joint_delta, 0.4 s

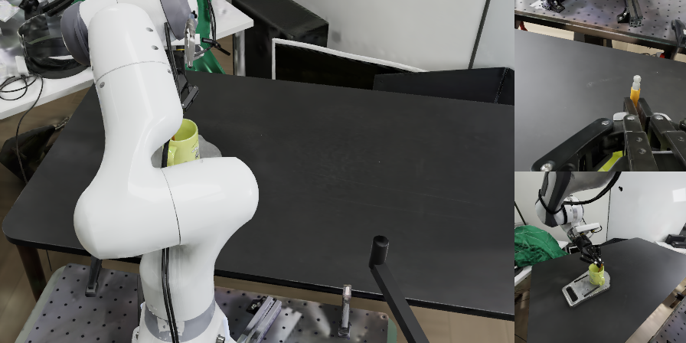R joints 31 53 -21 -72 12 67 -7, 468 153 160, -79 -23 -56, -28 96 1, 7. Camera -598 -236 1045, 72 13 -68, 18 -98 0

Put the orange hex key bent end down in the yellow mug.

R498501502500499516498493
